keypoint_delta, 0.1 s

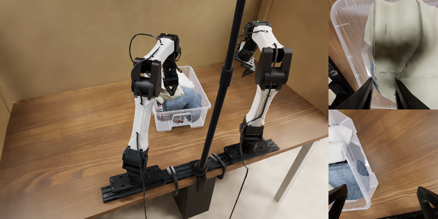R 335 614 1007, -26 94 23, 92 31 -24, 94. L 34 669 914, 10 99 -9, -7 10 99, 29. Camera 867, 0 65 76, 100 0 0

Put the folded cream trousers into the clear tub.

R500500500496498501504501499 L492472492503497525504505516
